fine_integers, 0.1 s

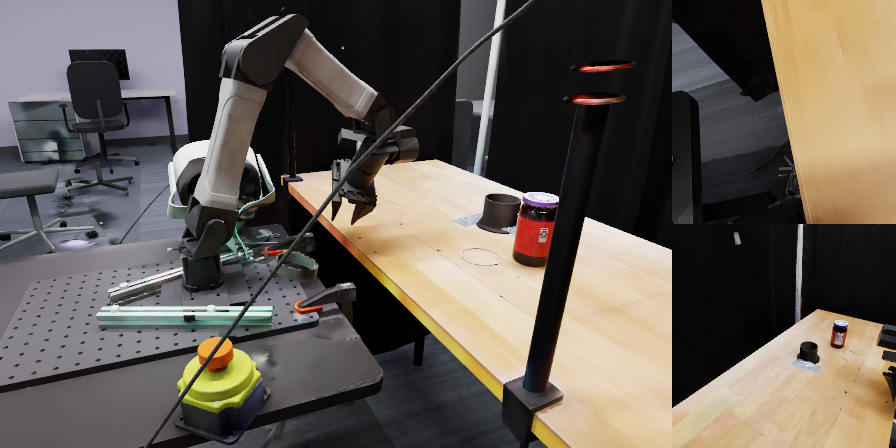R 302 156 46, -13 64 -76, 96 -11 -26, 43. Camera 8 -718 398, 28 89 -37, 95 -30 0
30236,15587,4582,-19233,-15677,-4251,4262

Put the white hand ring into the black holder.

23284,20102,5980,-14851,-15650,-3087,4442
